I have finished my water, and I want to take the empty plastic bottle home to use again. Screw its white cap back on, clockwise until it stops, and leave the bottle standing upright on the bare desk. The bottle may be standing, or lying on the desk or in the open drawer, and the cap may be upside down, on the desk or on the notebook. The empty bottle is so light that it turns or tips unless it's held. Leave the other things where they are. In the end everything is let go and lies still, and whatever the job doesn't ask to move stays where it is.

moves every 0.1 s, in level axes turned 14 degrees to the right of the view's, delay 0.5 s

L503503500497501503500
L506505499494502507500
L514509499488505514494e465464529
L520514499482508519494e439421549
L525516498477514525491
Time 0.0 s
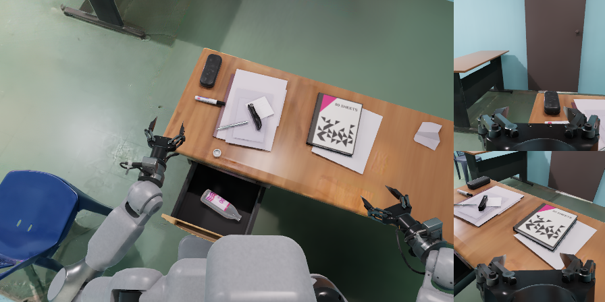C563 R598617324454557568582498558087e625589184 L425615343491526596600503508088e392624197

L525518498474518528494
L525524496470522531491e483332587
L520531494465526537493e513301595
L513536491460531542491e550269596
L499538489457535547494e587258592
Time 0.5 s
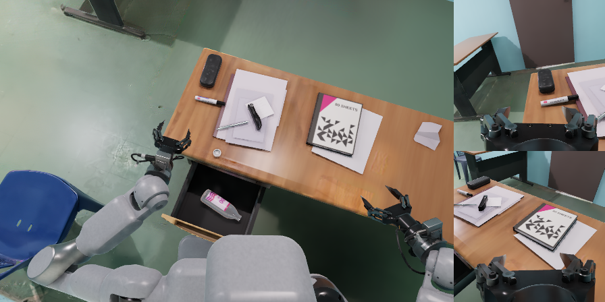C563 R598617324454557568582498558087e625589184 L434622342493547588596526494081e380605212

L476538489456539551491e611269578
L453532494458540553493e628298564
L441522502462540548491e632343549
L450515507465541539494e628396544
L467512506468540529492e608442541
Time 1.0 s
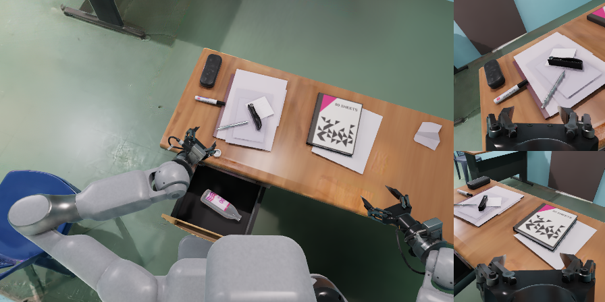C563 R598617324454557568582498558087e625589184 L467633341516570570578534448069e380565242

L481511504470538521495e586479541
L489508504478529514495e555501533
L496506507487518507500e526513523
L500504506495506502500
L501501502
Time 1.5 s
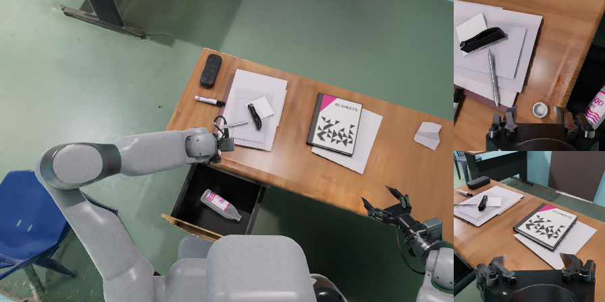C563 R598617324454557568582498558087e625589184 L469648337508597523518522404057e410522268

hold
hold
hold
hold
L503507499
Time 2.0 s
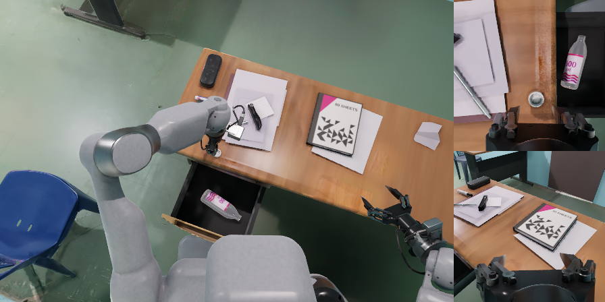C563 R598617324454557568582498558087e625589184 L466651338499600501489500401052e427521278

L503514497
L503522496e489520508
L502526496e486525509
L503520497
L501511499
L499504502501500499460
L499502501500500499460
L500500499500500500460
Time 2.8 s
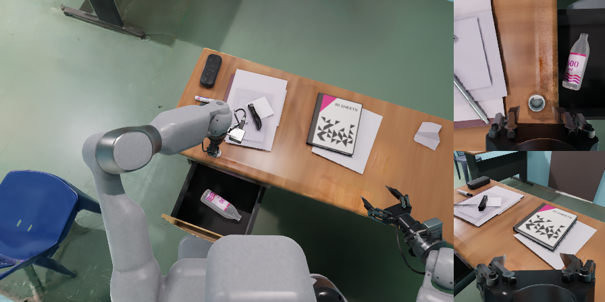C563 R598617324454557568582498558087e625589184 L468658337499600501488501401052e426525280

L500500500500500500472
L500500500500500500472
L500500500500500500472
hold
hold
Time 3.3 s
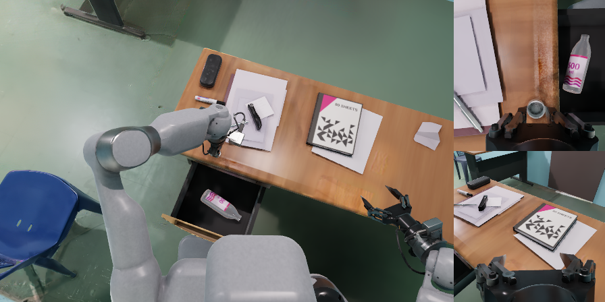C563 R598617324454557568582498558087e625589184 L468661337500600501488501401028e424529281

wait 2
R493499500501498500500 L500495500
R486499501503495501500 L500490500
R469498501506490502500e505489502 L501479500500498497490
R458498501508486503500e507488505 L502471499500497495490e481492486
R445499500510482503492 L505463499499492488490e468495479
R437497501512480504492 L509460497497488481490
R433496502514480505489 L509460497494484475490
R433496502515480506493 L512461496492482471490
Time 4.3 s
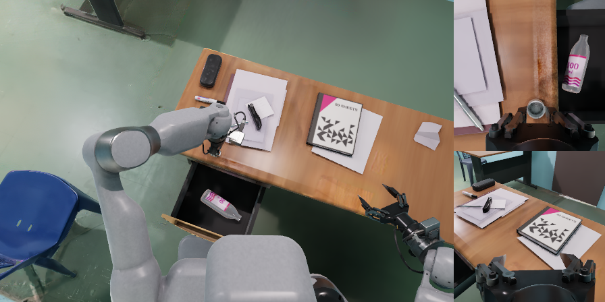C563 R592615325448553567577496563087e626590185 L468657336501600500489500401028e421528279

R434496501516481507492 L511463496490481470490
R435496501516482507495 L511464495488482470490
R436497502516484507492 L511465496486484470490
R436496502517484507494 L510465496484485470490
R436497501518485508492 L509465496482487471490
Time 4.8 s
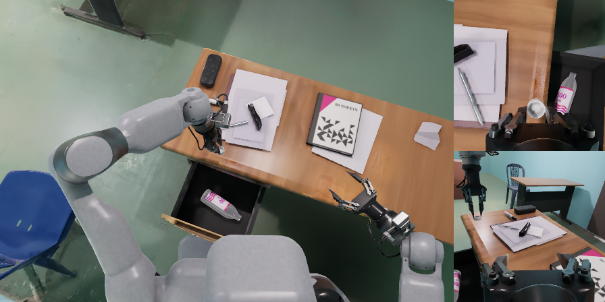C563 R561613326423533555552483583076e631591195 L473638334537593496511491401028e405529268

R437497502518486509494 L509466495480488471490
R437498502517486509492 L508470496482491475490
R438498503518487509494e479550559 L506475496484494478490
R444498503517489509493e459581536 L505482498489496485490
R447494504516491511500e449581528 L502491499492498491490
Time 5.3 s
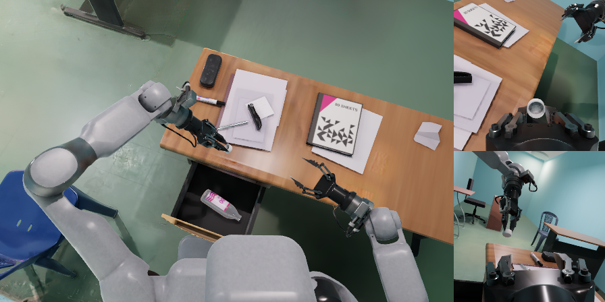C563 R527610327407506536530459586065e636598219 L479618331582557491523454414028e390542259

R465494505511495508500 L501495499496499495490
R479498504506497504500
R491500503503498501500
R498500502e492509499
Re495507496
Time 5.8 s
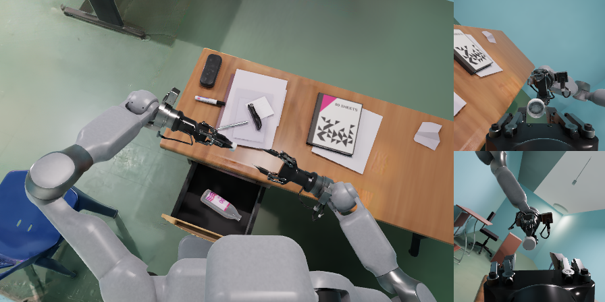C563 R497608326402482513522438575054e629613244 L483606329597523490510428431028e385551258

hold
hold
hold
hold
hold
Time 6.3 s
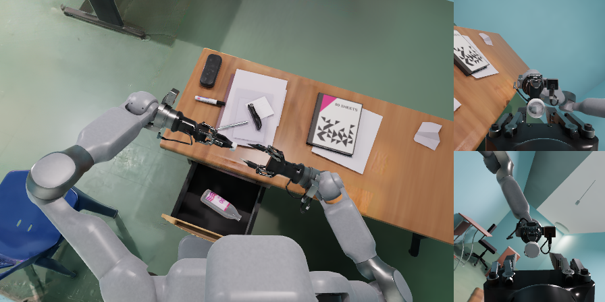C563 R492608327403479509521434572054e619626249 L483606329597522490510427432028e385552258

hold
R494500501
R487499502
R480496502500501501500
R476494502e477521503
R481494499e480518502
R489494500
R495497500501500500460
R497498499501500500460
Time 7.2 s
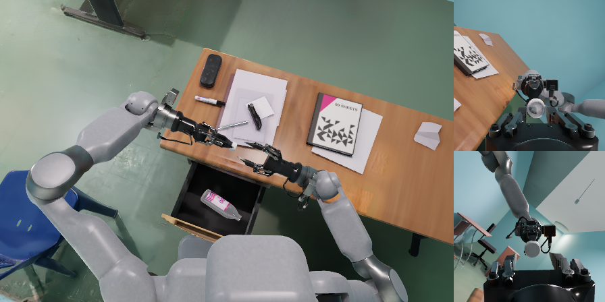C563 R487608329403479511522435573054e616629249 L483606329597522490510427432028e385552258

R499498499500500500460
R499498499500499500472
R499498499501499500472
R499498499501500500472
hold
